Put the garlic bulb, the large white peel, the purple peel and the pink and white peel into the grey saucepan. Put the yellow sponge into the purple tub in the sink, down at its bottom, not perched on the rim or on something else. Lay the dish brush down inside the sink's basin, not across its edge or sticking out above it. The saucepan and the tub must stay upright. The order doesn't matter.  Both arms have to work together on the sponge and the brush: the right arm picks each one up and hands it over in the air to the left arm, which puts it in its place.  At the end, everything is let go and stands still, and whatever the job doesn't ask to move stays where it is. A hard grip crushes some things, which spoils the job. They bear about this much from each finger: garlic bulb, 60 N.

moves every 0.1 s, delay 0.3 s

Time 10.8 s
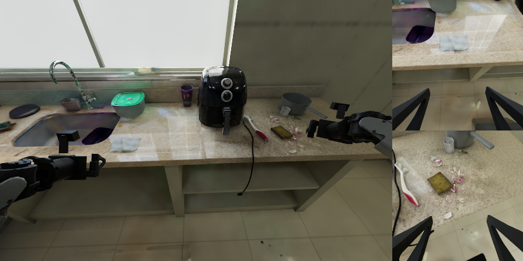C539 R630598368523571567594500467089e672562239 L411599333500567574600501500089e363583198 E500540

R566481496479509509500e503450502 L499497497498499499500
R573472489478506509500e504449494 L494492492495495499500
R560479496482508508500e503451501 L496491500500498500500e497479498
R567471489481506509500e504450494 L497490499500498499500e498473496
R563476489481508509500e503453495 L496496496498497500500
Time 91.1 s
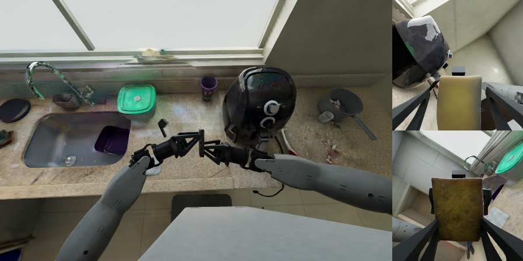C565 R506626291403487520499586551060e655604238 L506621301591480537502414450089e412633181 E500565

L501498500500500499460
L500499500500500500460
L500499500500500500460
L500499499499501500460
L500499499499501500460
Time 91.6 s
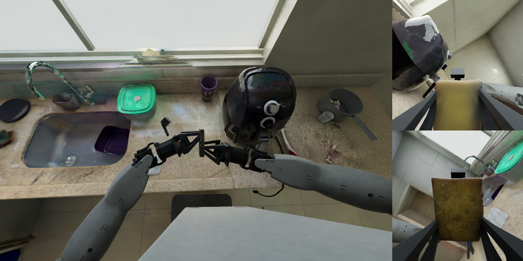C565 R506626291403487521499586550060e655604238 L508620302590479537501414449059e414634183 E500565

hold
hold
hold
L500498500
R500498500 L501498500
L500498500
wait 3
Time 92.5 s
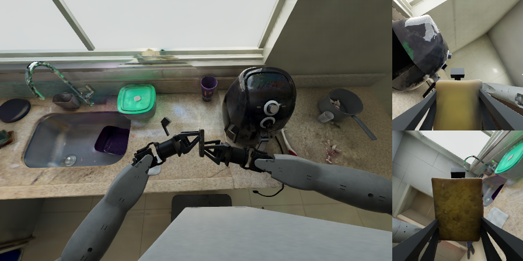C565 R506626291403487521499587550060e655604238 L508620302591479537501413450059e414634183 E500565

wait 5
R500499500500500500527
R500499500500500500527
R500499500500500500524
R500498501499500501506
R500498501
hold
hold
